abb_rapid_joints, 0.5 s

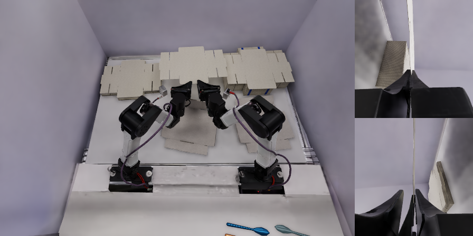R joints 39 113 45 64 32 92, 432 -32 154, 99 12 -6, -6 0 -100, 20. L joints -40 115 48 62 -34 -93, 439 23 144, 99 -10 -7, 7 0 100, 2. Camera -195 47 964, 46 4 -88, 1 -100 -4
T_ROB_R: MoveAbsJ [39.2,112.5,45.2,64.2,32.0,92.2], vmax, fine, tool0;
T_ROB_R: g_MoveTo 19.7;
T_ROB_L: MoveAbsJ [-40.1,115.3,48.1,62.4,-34.0,-93.1], vmax, fine, tool0;
T_ROB_L: g_MoveTo 1.7;

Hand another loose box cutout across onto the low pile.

T_ROB_R: MoveAbsJ [39.3,107.2,35.5,67.4,32.2,92.4], vmax, fine, tool0;
T_ROB_R: g_MoveTo 66.0;
T_ROB_L: MoveAbsJ [-39.6,114.5,46.9,63.2,-33.8,-92.9], vmax, fine, tool0;
T_ROB_L: g_MoveTo 0.0;
